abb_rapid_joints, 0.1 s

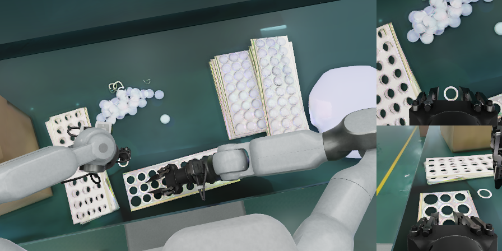R joints 9 42 -87 117 51 -9 -7, 264 93 11, -2 79 -61, 100 3 1, 31. L joints 134 43 -78 -118 -145 27 -50, 378 164 46, 16 -5 -99, -27 -96 0, 43. Camera 116 -1 1208, 26 -5 -96, -19 -98 0
T_ROB_R: MoveAbsJ [8.6,41.8,-87.0,117.2,50.5,-9.1,-7.3], vmax, fine, tool0;
T_ROB_R: g_MoveTo 31.5;
T_ROB_L: MoveAbsJ [134.1,42.9,-78.2,-118.1,-145.5,27.1,-50.2], vmax, fine, tool0;
T_ROB_L: g_MoveTo 42.5;

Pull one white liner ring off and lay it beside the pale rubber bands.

T_ROB_R: MoveAbsJ [8.7,41.9,-87.2,117.1,50.7,-9.7,-7.4], vmax, fine, tool0;
T_ROB_R: g_MoveTo 31.3;
T_ROB_L: MoveAbsJ [134.1,43.1,-77.8,-119.0,-145.5,26.4,-50.8], vmax, fine, tool0;
T_ROB_L: g_MoveTo 43.7;
